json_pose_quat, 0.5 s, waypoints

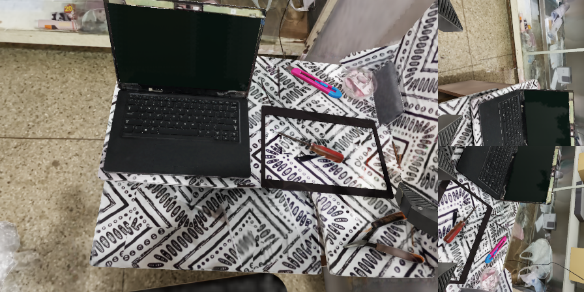R 267 -337 305, 79 22 -57, 26 -96 -1, 108. L 260 343 273, 76 -23 -61, -27 -96 2, 108. Camera 156 29 685, 41 -15 -90, -12 -99 11
{"right": {"position": [0.267, -0.337, 0.305], "rotation": [0.065, -0.879, -0.116, -0.459], "gripper": 0.108}, "left": {"position": [0.260, 0.343, 0.273], "rotation": [0.069, 0.889, -0.119, 0.437], "gripper": 0.108}}

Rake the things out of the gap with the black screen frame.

{"left": {"position": [0.267, 0.293, 0.264], "rotation": [0.090, 0.884, -0.189, 0.417]}}
